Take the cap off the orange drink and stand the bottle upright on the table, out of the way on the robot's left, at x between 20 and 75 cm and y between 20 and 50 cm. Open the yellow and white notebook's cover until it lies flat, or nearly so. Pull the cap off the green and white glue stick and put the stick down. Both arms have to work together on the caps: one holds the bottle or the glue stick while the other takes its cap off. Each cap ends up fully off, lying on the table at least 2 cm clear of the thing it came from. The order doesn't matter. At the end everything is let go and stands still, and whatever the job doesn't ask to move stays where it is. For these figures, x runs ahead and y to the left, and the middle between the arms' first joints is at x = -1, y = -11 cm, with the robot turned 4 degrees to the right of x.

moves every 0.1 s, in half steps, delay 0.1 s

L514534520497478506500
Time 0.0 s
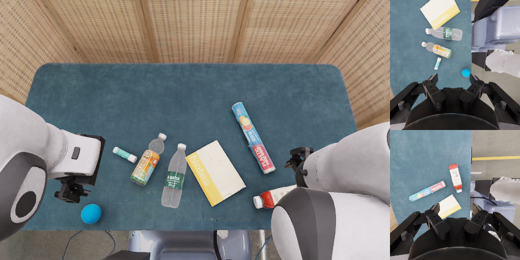C570 R559639267499600502495502400085e552556147 L436642274501600498493498400085e428555158

L530568538493456513500
L545602554490438519500
L553628563485430521500
L555638570483426520500
L553636574483426520500
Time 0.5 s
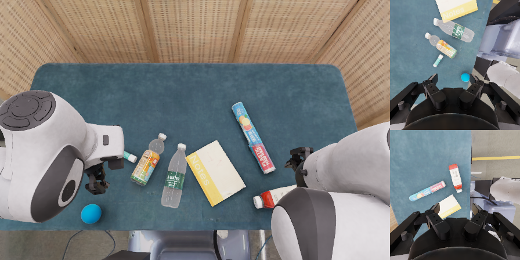C570 R559639267499600502495502400085e552556147 L442653280494600495523497403085e432552170

L552630578483424520500
L551626583483424520500
L554624585485424521500
L557626588485424521500
L557620588486428520500
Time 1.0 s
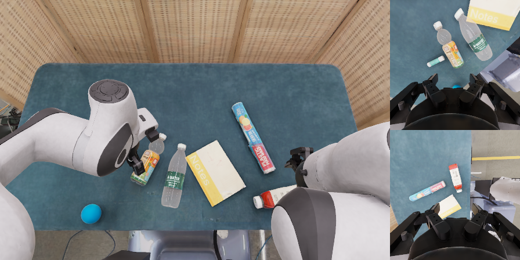C570 R559639267499600502495502400085e552556147 L451674290487597482566495425085e436549203

L558614587488432519500
L549592573488444516500
L542572560489456514500
L526544539492472511500
L512524522493486510500
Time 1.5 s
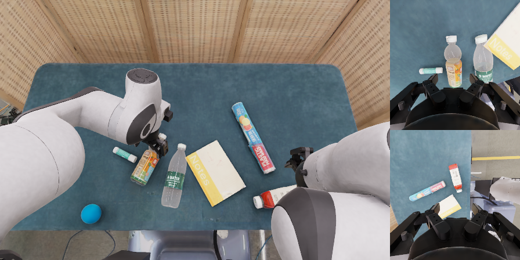C570 R559639267499600502495502400085e552556147 L460691303488595472589498454085e436558230

L502508510494492509500
L496502504494496509500
L494502500496498507500
L494504500494498506500
L496506499496500504500
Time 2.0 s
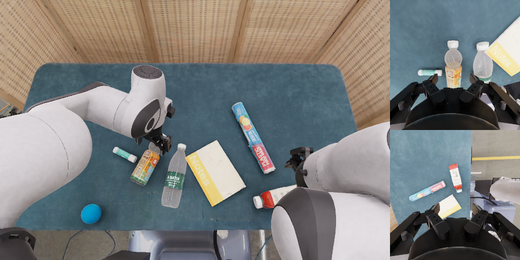C570 R559639267499600502495502400085e552556147 L461692305487595470591499458085e436560234

L499506499
L500506500
hold
hold
hold
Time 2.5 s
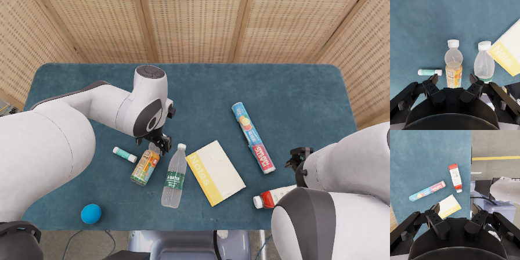C570 R559639267499600502495502400085e552556147 L461694305486594469591500458085e437561236

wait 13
L494524489
L490550479
L485572472
L485588472
L488588478
L494580483
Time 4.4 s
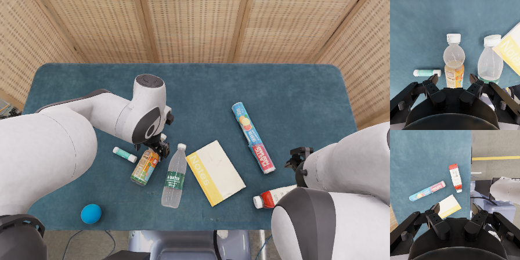C570 R559639267499600502495502400085e552556147 L459700301485593467590500457085e436562237

L500556492
L503536500
L506522506
L506516508506498500500
L504514507506498500500
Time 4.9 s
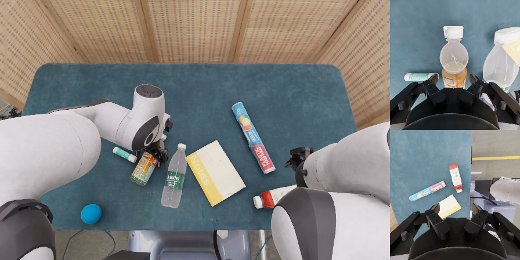C570 R559639267499600502495502400085e552556147 L458707298485593467590499457085e436564240

L504514504
L503512500501498499460
L501508499501498499460
L500504500500500500460
L500500500500500500460
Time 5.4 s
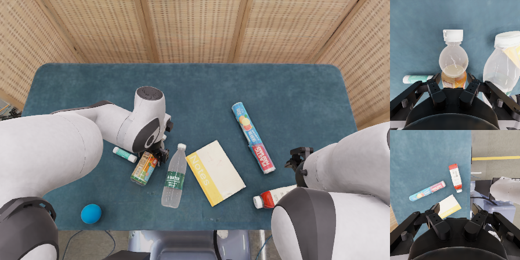C570 R559639267499600502495502400085e552556147 L458709299486594469591500458068e437565241

L500498500500500500460
L500498500500500500460
L500498500500500500460
L500498500500500500460
hold
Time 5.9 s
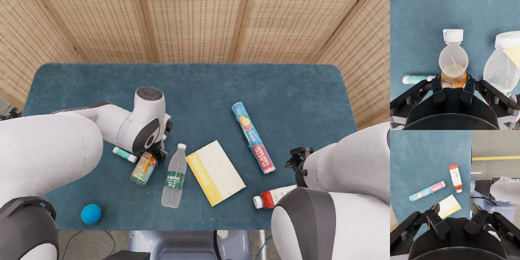C570 R559639267499600502495502400085e552556147 L458709299486594469591500458056e437564240

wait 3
L500458500503502497490
L500416500503504494490
R462496525497514503468 L500376500508512486490
R424490552493528507468 L501344493511518480490
R391486575490540510471 L498336487518528470490
R371488590486546512480 L496342485522534463490
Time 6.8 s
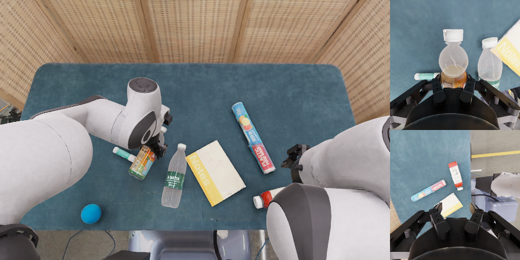C570 R552637271497600502484502401063e552555152 L459694304491597477588497452056e436558230

R364490597485548513490 L493368487525540457490
R366492598483550514500 L491394494530544451460
R367490597482550516500 L494422503535548450460
R369490598482552516500 L494442509537548450460
R367488597482552516500 L496462513537548450490
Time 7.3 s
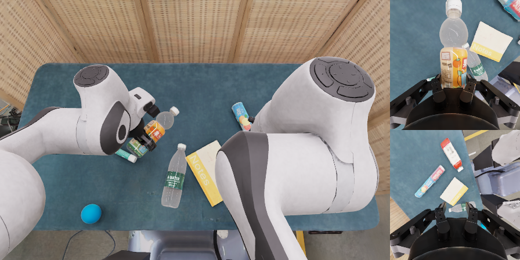C570 R530635285490599499458495409053e550550169 L459675306514599493572485432057e434551211

R366488595482550516500 L497474517539548448490
R364488594482550516500 L499482521539550448490
R364488594482550516500 L500486525542550448490
R364488594482550516500 L502486530542550448490
R364488597482550516500 L508488532540550447490
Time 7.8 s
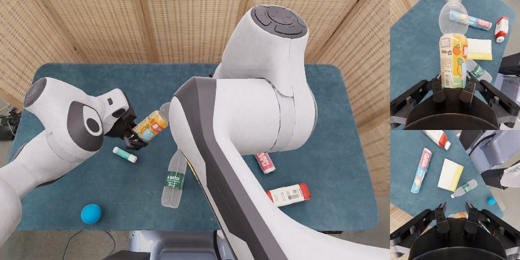C570 R505631303479598497431483429053e549549191 L458671311548588508542486410057e432550209

R361492591482550516500 L512486531537548447490
R358498586483550514500 L515484539535546447490
R360508567485548516500 L515482539530540454490
R364516552486546514500 L515482539526532461490
R387520533489538511500 L516482532519522471490
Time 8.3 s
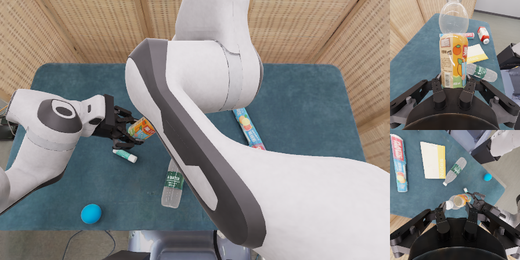C570 R482631315471596496415472454053e547552207 L457672314570571508516495401056e429552216

R408518520490530510500 L517480525514514480490
R442512514493520507500 L517478520510510484490
R466506512496514507500 L517474514508508486490
R482502510497508506500 L516474512507506487490
R486500509499506504500 L514476511507506487490
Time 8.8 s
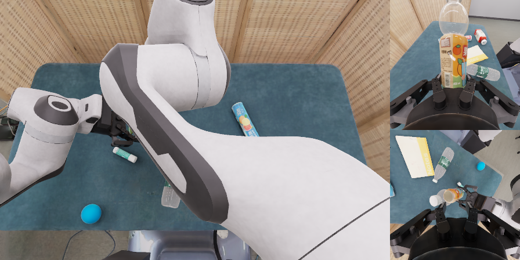C570 R472633317468595497412469465053e545554213 L458672315573568507511498401056e427553220

R487502507 L510482510504504490490
R489502506 L506490506504502493490
R490504504 L503496503
R492506503 L504498501
R494506503
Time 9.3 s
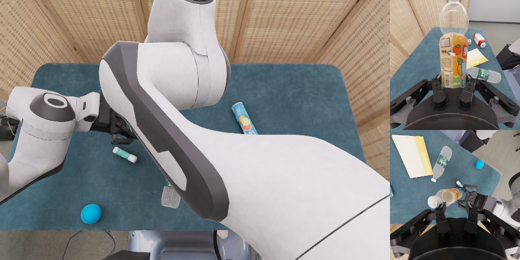C570 R471632318466594497411467467053e545554213 L459669317576564507510500400056e427553221

R496504501 L503496500
R497502500 L504494499
L504494499
L504494499
L504496499
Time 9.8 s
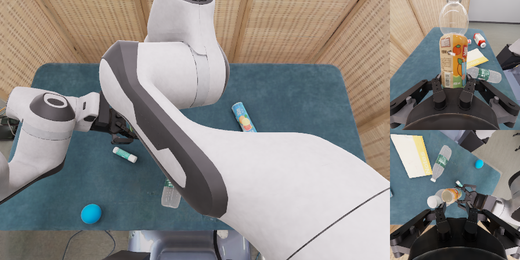C570 R470633318466594497411467467053e545555214 L459670317576564507510500400056e427554221

L504496499
L501496499
L501496499
L499496499
hold
L491520497500500497490
L483540497500500494490
L483544497500500494490
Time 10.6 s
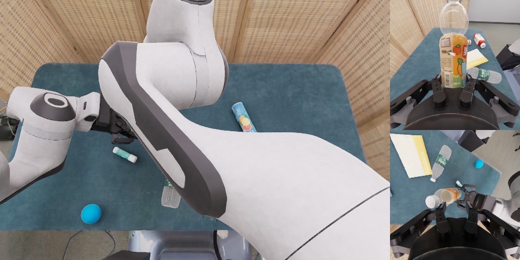C570 R470633318466594497412467467053e544555214 L459670317577564507509500400056e427554222

R504502501 L479556496500500486490
R507498501 L475560498500500483490
R507496501 L475562498500500483490
R508494500 L473558502501500479490
R508494500 L473554505501498476490
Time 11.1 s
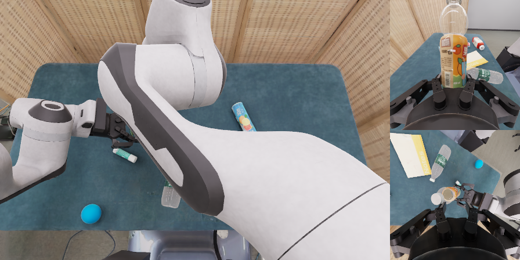C570 R469634318466594497412466467053e544555214 L458675315584554508509501400056e423557228

R508494500 L472550506500498475490
R508494500 L470544508498498482490
R507494498 L470544508498498482490
R506496497 L473542507500498480490
R503498494 L479544505500500475490
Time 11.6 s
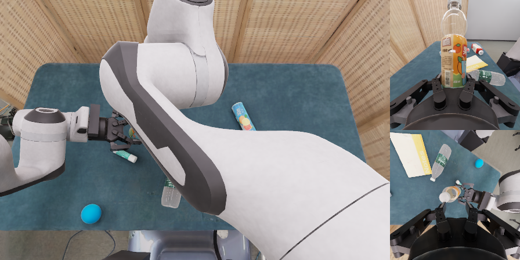C570 R470633319465594498411467468053e545555214 L456678316591540509510501400056e419562235

R500500492 L483544503500500480490
R498502493 L486544503498500487490
R498502493 L489538503
R498502493 L492532500
R499502496 L493528499
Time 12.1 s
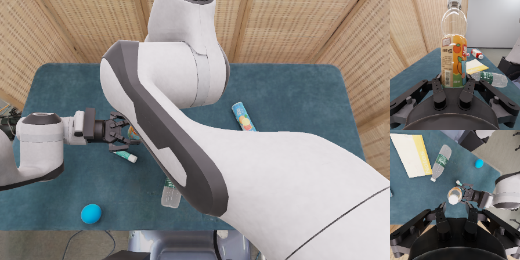C570 R470633318466594497411467468053e545555214 L455680317595530510510501400056e415566240

L491528497
L493526496
L496522496
L500516497
L501508499
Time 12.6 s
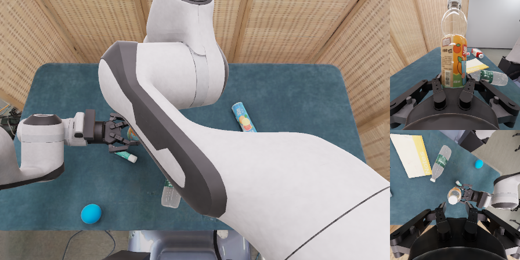C570 R470633318466594497412467467053e544555214 L453683316595530510510500401056e414567242

hold
hold
hold
hold
L499500496
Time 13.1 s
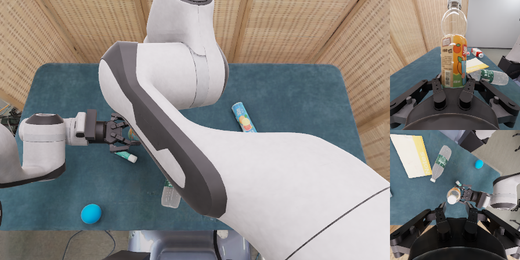C570 R470633318466594497411467467053e545555214 L454684316595531509510500400056e414568242

hold
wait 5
R504514499500500506500
R511526497500500511500
R510538496502500516500
R506540497502502516500
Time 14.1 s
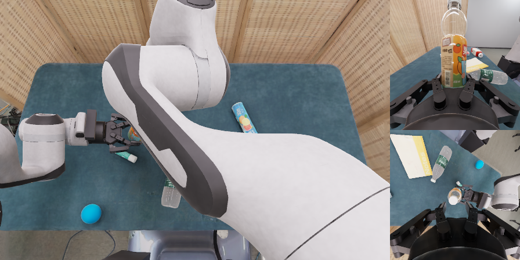C570 R471636317464593496412465467053e545555213 L454684316595531509509500400056e414568242

R503530497502502513500
R496522499502502510500
R489516500503500508500
R486514503503500508500
R484512502503500508500
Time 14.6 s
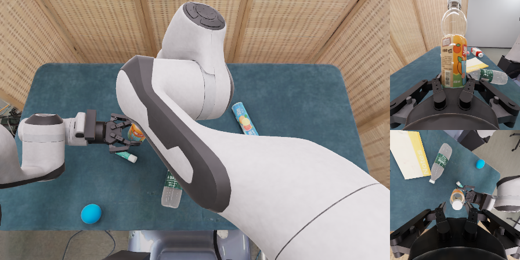C570 R472641317462592497413463468053e545555213 L454683316595531509510500400056e415567242

R482512502502500507500
R480514503502500507500
R477516503502500507500
R477514506502500507500
R480512506502500507500
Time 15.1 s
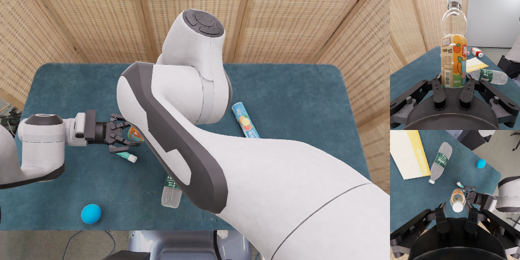C570 R472643316462592497413463468053e545555213 L454683316595531509510500400056e415567242

R480508509502500507500
R482506510502500507500
R482504510502500507500
R483504509502500507500
R485504507500500506500
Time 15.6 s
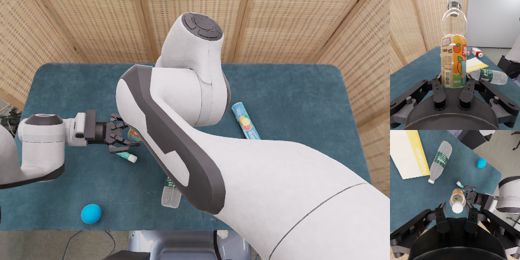C570 R471644316461592498413462468053e545555213 L454683316595531509510500400056e415567242

R489504506499500504460
R493500504500500503460
R497498506500500503460
R500494506501500501460
R501494504500500500469
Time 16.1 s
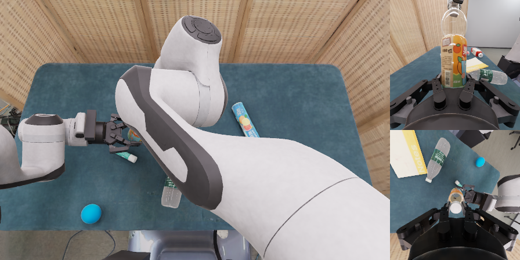C570 R469645317459591498414461468030e545555214 L454683316595531509510500400056e415567242

R500496503500500500472
R500496503500500500472
R500496503500500500472
R500496503
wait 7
L500502500500500500516
L500502500500500500516
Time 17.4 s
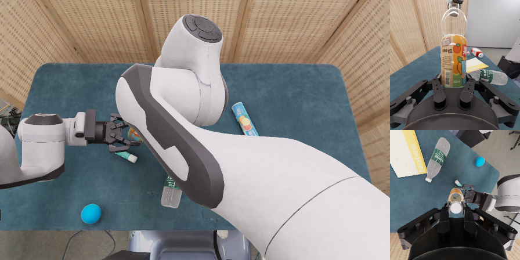C570 R469645317459591498414460468029e545555215 L454683316595531509510500400056e415567242

L500502500500500500516
L500502500500500500511
R501508493
R501510490
R501510490
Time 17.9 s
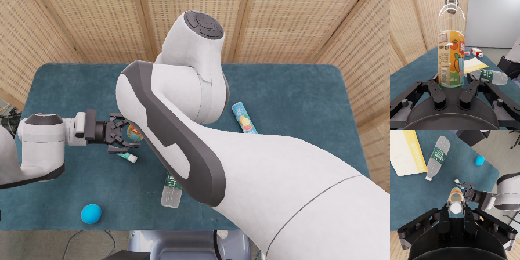C570 R469644318458591499414460468029e545555215 L454683316595531509510500400072e415567242

R501508490
R500506492
R501504493
R501502493
R501500496
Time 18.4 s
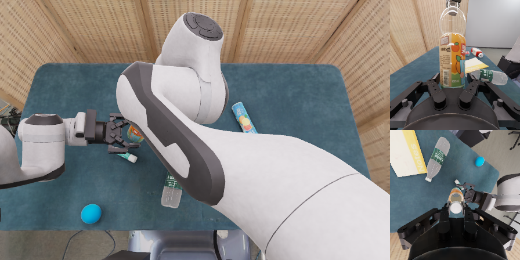C570 R469645318458591498414460468029e545555215 L454683316595531509510500400072e415567242

R501500496 L507486501500500514500
L513472501499500527500
R504498499 L523454500498502537500
R503496500 L528438494495502543500
R503496500 L528428491495500545500
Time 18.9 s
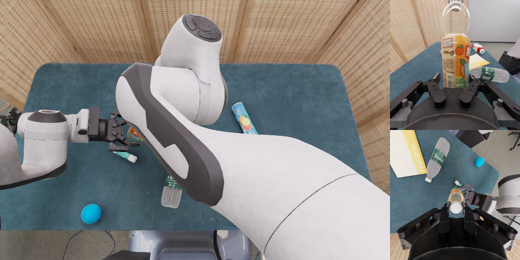C570 R469645317459591497414460468029e545555215 L455683318590542509509501400072e418564238

R503496500 L527428487496498547500
L522432486496498547500
L522434486495496545500
R503504500 L514452486496496533500
R501504501 L508468486496496518500
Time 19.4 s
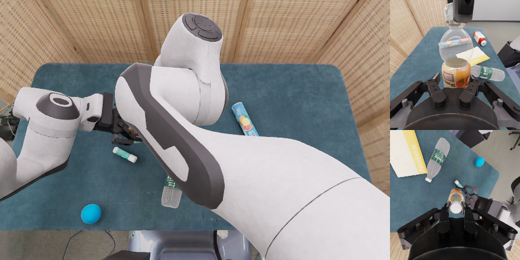C570 R469644317459591498414460467029e545555214 L460671318574567507507502400072e427555224

L500484486497496509500
L493496487496496504500
R501500504 L494498489497496503500
R501498504 L496496490
R500498503 L497494492499496501460
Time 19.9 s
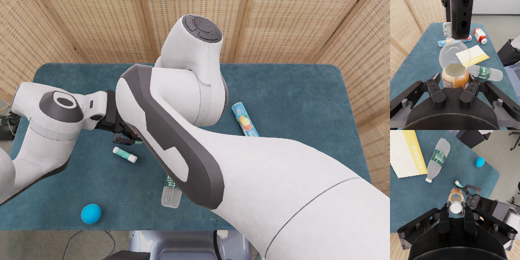C570 R469645317459591498414460468029e545555214 L461670317572569507507502400072e428553220

L497492494499498501460
L499492496499498501460
L499496499500500500460
L501498499500500500460
L503500500500500500460
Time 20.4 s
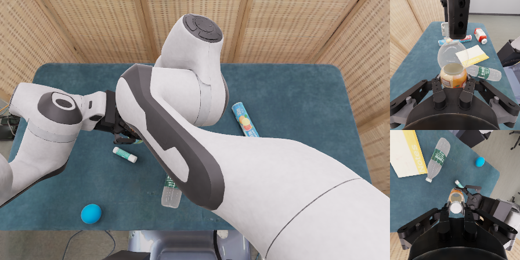C570 R469644317459591498414460468029e545555214 L460669317571570507509501400056e428553218

L503500500500500500460
hold
hold
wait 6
R499500501518456501490
R499500501537418502490 L500500500
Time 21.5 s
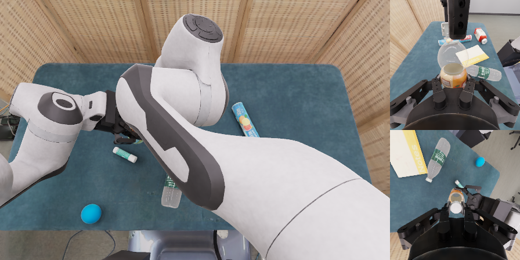C570 R469645317459591498415461464029e545555214 L460670317571570507509501400056e428553218

R499500501535420501490
R499498501544402504490
R499498501550388503490 L500502500
R499496501541406504490
R499496501547394504490
